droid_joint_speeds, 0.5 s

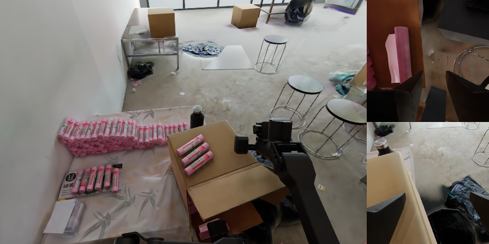R joints -1 69 76 -44 0 1, 356 -292 296, 80 -2 -60, -3 -100 -1, 86. L joints -90 124 108 -70 -14 -13, 44 -149 75, 25 -6 -97, -94 -24 -23, 29. Camera -61 -25 819, 71 1 -71, 0 -100 -1

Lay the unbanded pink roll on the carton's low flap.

[0.00, 0.00, 0.00, 0.00, 0.00, 0.00, 0.00, -0.04, -0.02, 0.02, 0.00, 0.07, -0.04, 0.66]
